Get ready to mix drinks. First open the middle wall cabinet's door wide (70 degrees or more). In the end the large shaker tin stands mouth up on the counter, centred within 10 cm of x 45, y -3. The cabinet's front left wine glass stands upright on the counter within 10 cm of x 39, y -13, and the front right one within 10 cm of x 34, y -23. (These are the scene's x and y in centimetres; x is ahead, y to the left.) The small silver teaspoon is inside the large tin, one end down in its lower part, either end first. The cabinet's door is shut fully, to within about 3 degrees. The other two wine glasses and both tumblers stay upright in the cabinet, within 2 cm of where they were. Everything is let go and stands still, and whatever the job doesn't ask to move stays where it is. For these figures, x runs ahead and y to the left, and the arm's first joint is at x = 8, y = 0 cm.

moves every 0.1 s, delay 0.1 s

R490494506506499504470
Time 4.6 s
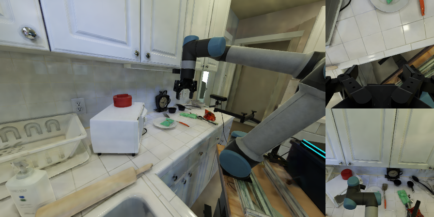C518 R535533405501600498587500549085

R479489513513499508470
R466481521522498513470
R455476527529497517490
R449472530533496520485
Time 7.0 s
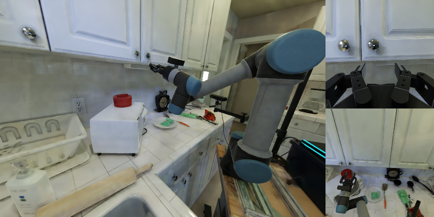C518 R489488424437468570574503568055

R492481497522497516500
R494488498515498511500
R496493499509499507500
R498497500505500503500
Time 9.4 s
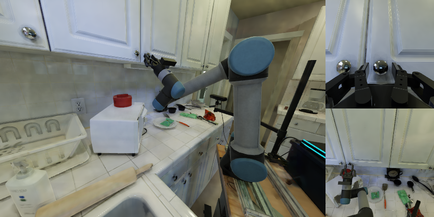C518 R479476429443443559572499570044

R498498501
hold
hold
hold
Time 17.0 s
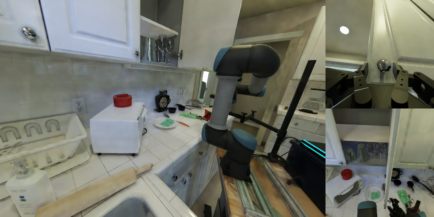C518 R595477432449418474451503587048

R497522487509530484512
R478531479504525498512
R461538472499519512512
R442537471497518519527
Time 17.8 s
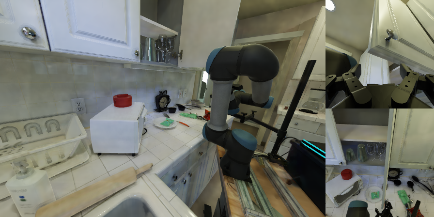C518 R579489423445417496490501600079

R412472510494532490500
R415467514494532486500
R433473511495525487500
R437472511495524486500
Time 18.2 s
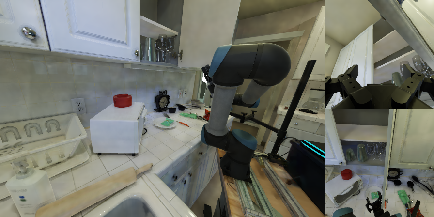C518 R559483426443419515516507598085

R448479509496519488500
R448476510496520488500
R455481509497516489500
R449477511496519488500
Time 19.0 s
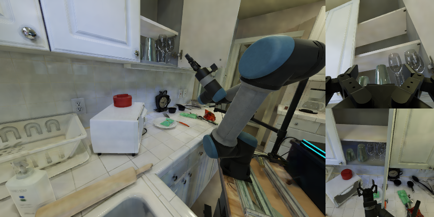C518 R535471431439431540548508587085

R430464520487531478500
R437465518483530474500
R446466516479528473500
R459468514475525472500
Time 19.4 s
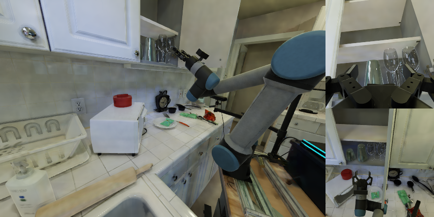C518 R520462437442446561569507572085

R471470512472523473500
R484471510470520474500
R493473508469518475500
R501475506470515477500
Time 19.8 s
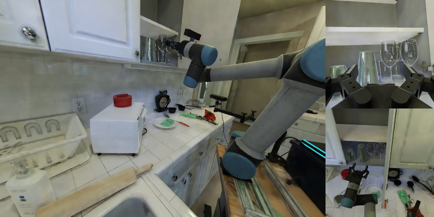C518 R510456441447475581583505556085

R507478504471513479500
R509481502475511483500
R510484501479509486500
R509489500485506491500
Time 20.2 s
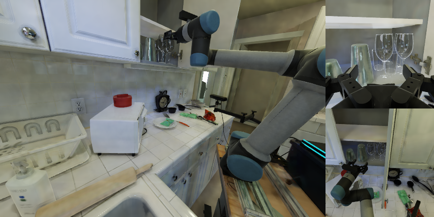C518 R510451443455506589589501545085

R507492499491504495500
R505495499495502497500
R503496498
R502497498
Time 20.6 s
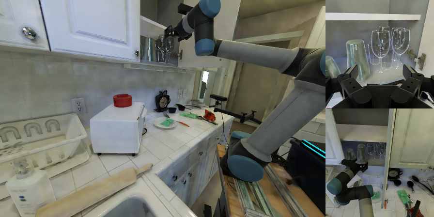C518 R512449443459517590591500542085

R502497498
R502497498
R501498499
hold
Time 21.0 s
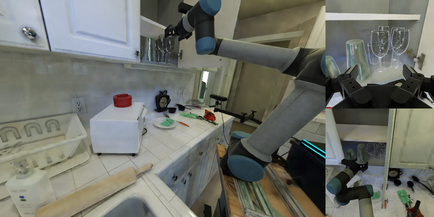C518 R512449443459518590591500541085

hold
hold
hold
R497507506498500499460
R493513513495501498460
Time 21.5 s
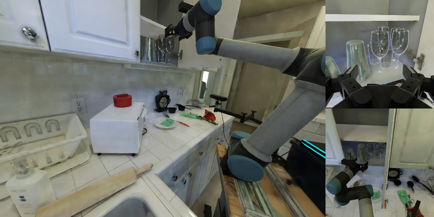C518 R512448443459518590591500541085

R488524523490501496460
R484533531486502494490
R482538537483502493460
R481542540482502492471
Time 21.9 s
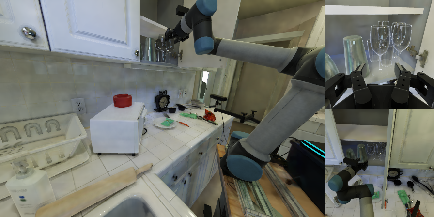C518 R510453447461525589591500541050

R482540538483502493481
R483537535484502493481
R486531529486502494495
R488526525489502495500
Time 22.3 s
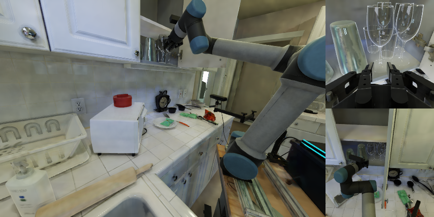C518 R506462455464539585592500539026

R492519518492501497500
R494513512495501498500
R497508507497500499500
R498505504
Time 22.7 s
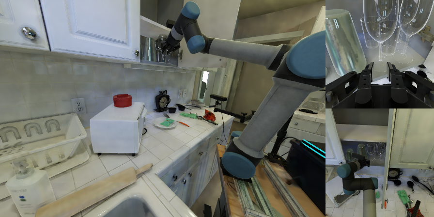C518 R503466460466546582592500538026

R499504503
R499503502
R499502502
R500502501
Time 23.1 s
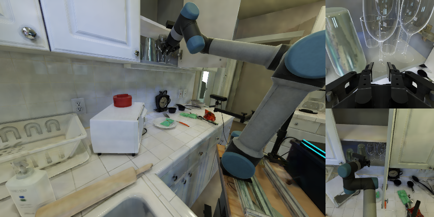C518 R503467460466547582592500539026

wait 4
R498501506
R496503512
R493504520
R491505525
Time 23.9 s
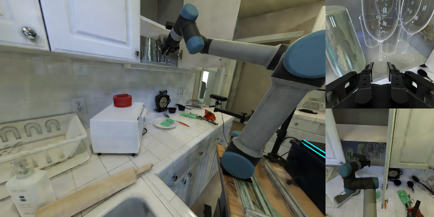C518 R503468462466547581592500538026

R489505529
R488505530
R488505529
R488505528
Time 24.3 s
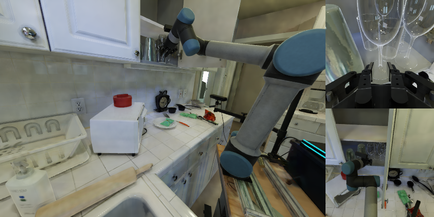C518 R500469468466547581592500538026

R490504524
R492503520
R495501514
R497500508
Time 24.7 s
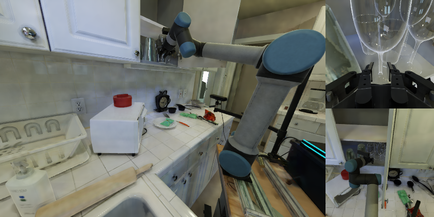C518 R498471474466547581592500538026

R498499504
R499499502
R499498501
R499498501
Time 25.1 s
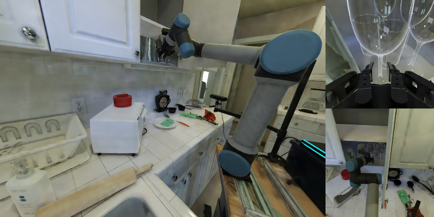C518 R497471475466547581592500538026

hold
hold
hold
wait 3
R500501500500500500474
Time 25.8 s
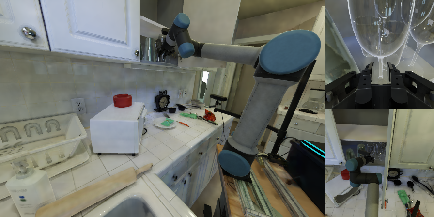C518 R497471476466547582592500539026

R500501500500500500474
R500501500500500500474
hold
R500501500500500500489
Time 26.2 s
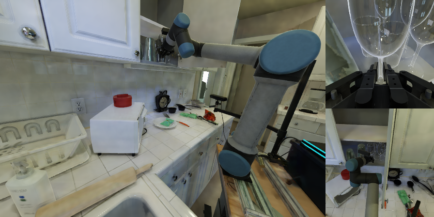C518 R497470476466547582592500539010

R500501500500500500492
R500501500500500500492
R500501500499500500492
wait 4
R501496498
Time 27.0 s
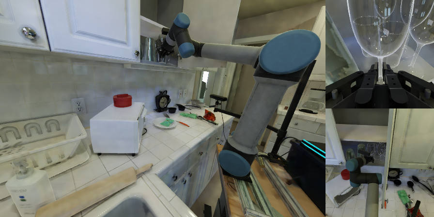C518 R497470476466547581592500539008

R502491497
R511490484
R519489471
R529490456
R537491445
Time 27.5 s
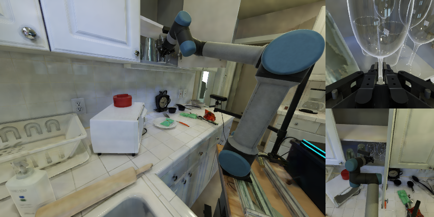C518 R499469473466548581592500539008

R542498439501501500492
R545504436
R545524442501504500492
R544541449500507500492
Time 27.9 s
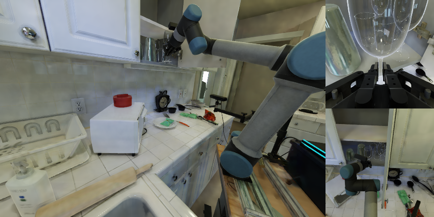C518 R508469460466547581592500538008

R540560461500509500492
R536573471500511500492
R533582478501512500492
R532587482501513500492
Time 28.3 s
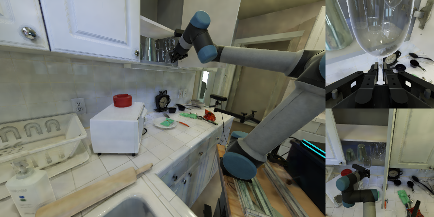C518 R518482450472548583595500532008

R531589484501513500492
R530590485501513501492
R530591485501513501492
R530591485501513501492
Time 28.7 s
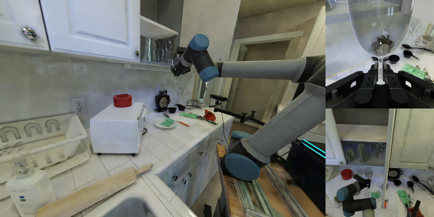C518 R525503446481548586598499521008

R530591485500513501492
R530591485500513500492
R529591486500513500492
R528591486501512500492
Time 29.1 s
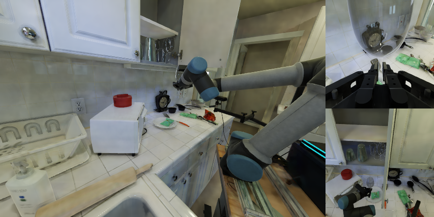C518 R532526443491548587599500511008

R525592488501511500492
R523592489501510500492
R519591490501508500492
R516590492501507500492
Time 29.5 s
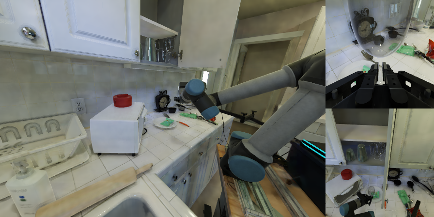C518 R538548440499547588600499501008

R512586493500505500492
R509582495500503500492
R506573496
R504565497
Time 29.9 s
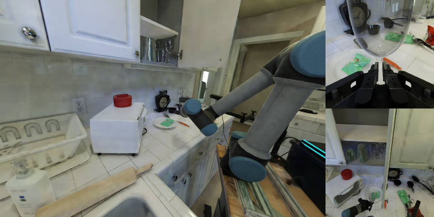C518 R541570439503547588600499497008

R503553498
R502544499
R501529499
R500518500
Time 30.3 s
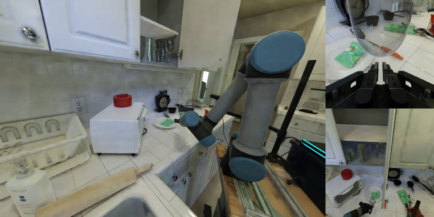C518 R542584438504548588600499496008

R500509500
R500504500
hold
hold
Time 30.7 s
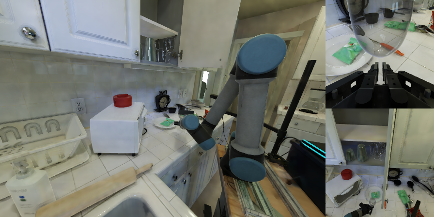C518 R542587438504548588600499496008

hold
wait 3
R500504500
R499509500
R499514500
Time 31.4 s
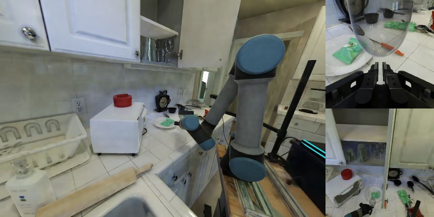C518 R542588438504547588600499496008

R500517500
R500516500
R500515499
R500512499
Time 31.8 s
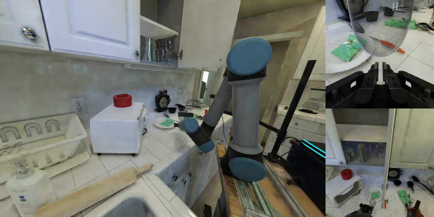C518 R542591439504547588600499496008

R500509500
R500506500
R500504500
R500502500
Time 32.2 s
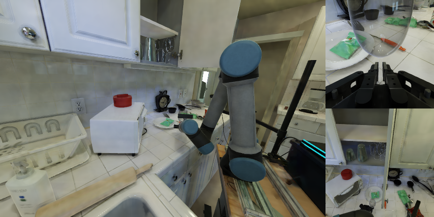C518 R542593438504547588600499496008

hold
hold
hold
hold
R501500499500501500524
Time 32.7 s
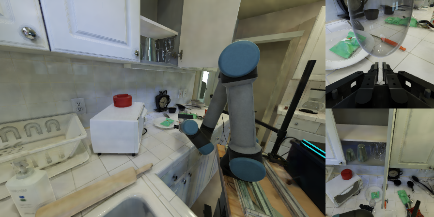C518 R542594438504547588600499496008

R501500499500500500524
R500500499500500500524
R500500499500500500524
R499497490500500500513
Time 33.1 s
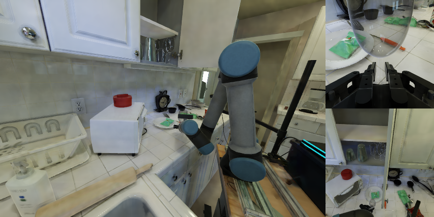C518 R542594438504547588600499496025

R499494481
R498489468
R498485457
R497478451501500500540
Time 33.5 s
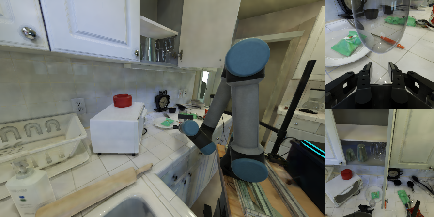C518 R542593434504547588600499496032

R497472449501500500540
R496456459501500500540
R496441470501500501540
R495425484501501501537
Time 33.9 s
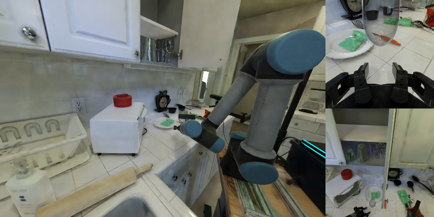C518 R541587423504547588600499496054

R495414495501501501521
R495407503501501501511
R495404508501501500511
R494403512502500500500
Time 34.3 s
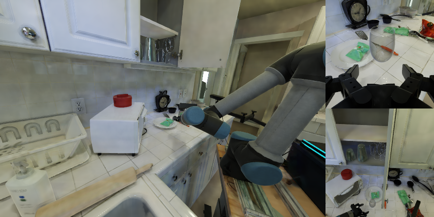C518 R540568421505547588600499495083

R492402515
R490403519
R489403522502499501500
R487405526502498501500
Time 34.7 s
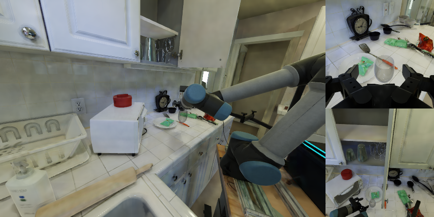C518 R538546424505546589600499495083

R485406529502498501500
R483407532502497500500
R481408534502497500500
R480409535502497500500
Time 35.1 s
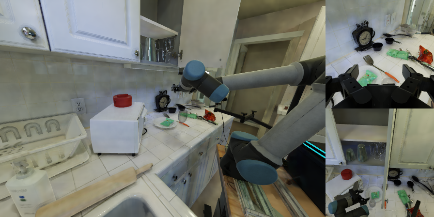C518 R534524430503544590600500497083

R480410536502496500500
R479410536502496500500
R479411537503496500500
R479411537503496500500
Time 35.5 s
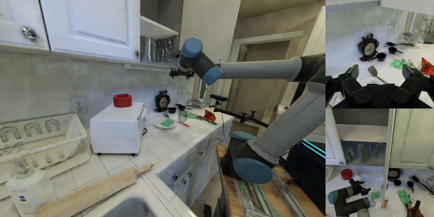C518 R529502438500543590600499500083

R479411537503496500500
R479411537502496500500
R479411537502496500500
R479411537503497500500
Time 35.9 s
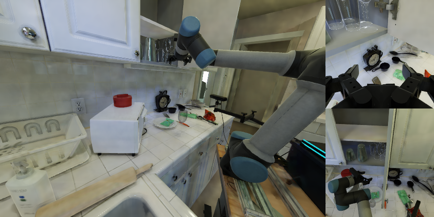C518 R523481447497541591600499503083

R478411538503498501500
R478414539504500501500
R478416540505501501500
R480429543505502500500
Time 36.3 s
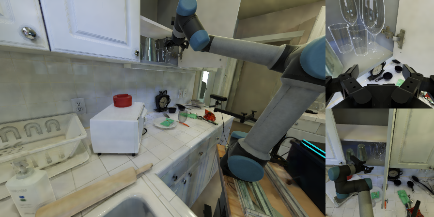C518 R518461456496539592600500505083

R483442545505502500500
R487461545503502500500
R491475545
R495487540
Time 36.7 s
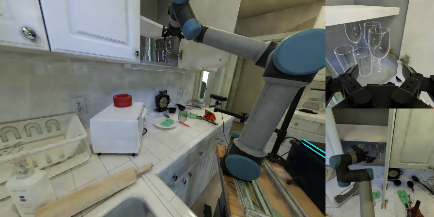C518 R514446466497535593600500503083

R497494536
R499497526
R499499517
R500499510
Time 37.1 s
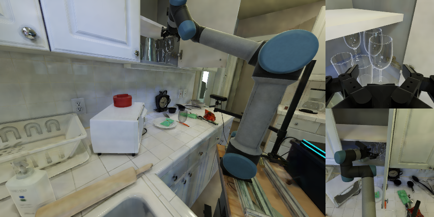C518 R512444474498535594600500503083

R500498506
R500498503
R500498502
R500498502
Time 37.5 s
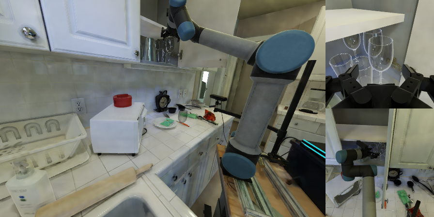C518 R512444476498535594600500503083

hold
hold
hold
hold
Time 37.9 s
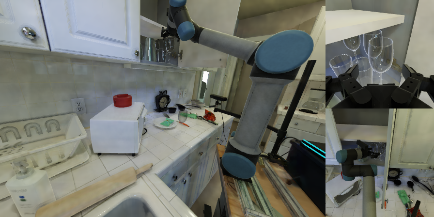C518 R512444476498535594600500503083

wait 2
R500502506
R500503513
R500505521
R500506527
R500507530
R500507532
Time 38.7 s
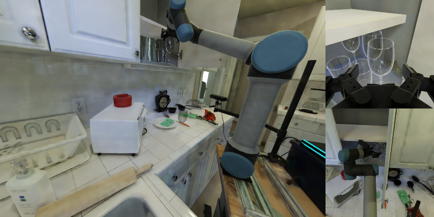C518 R512445480498535594600500503083

R500507531
R500506531
R500505526
R500504521
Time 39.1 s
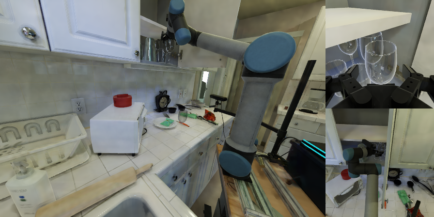C518 R512446488498535594600500503083

R500503514
R500502509
R500501505
R500501502
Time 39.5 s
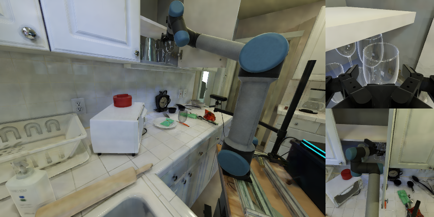C518 R512447492498535594600500503083

hold
hold
hold
hold
R500500499501500500460
